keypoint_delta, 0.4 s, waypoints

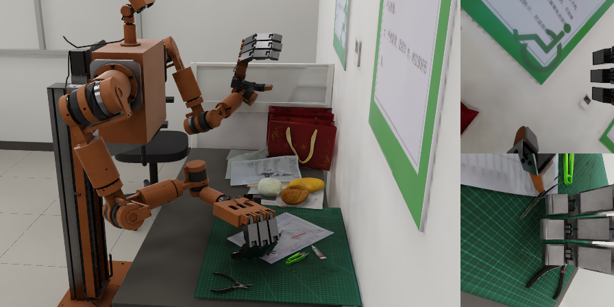R 92 841 1435, 4 100 7, 24 -8 97, 12, tips -135 -60 124, -116 -78 114, -89 -100 112, -68 -126 103. L 168 457 2171, 92 38 -8, 37 -92 -6, 121, tips -131 38 143, -217 178 106, -191 209 105, -162 233 93. Camera 866, 0 34 94, 100 0 0

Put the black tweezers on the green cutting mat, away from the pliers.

R480502509501499504499500495t500500500i500500500m500500499r500500500 L501499502500501501500501502t500500500i501499501m501499501r500500500
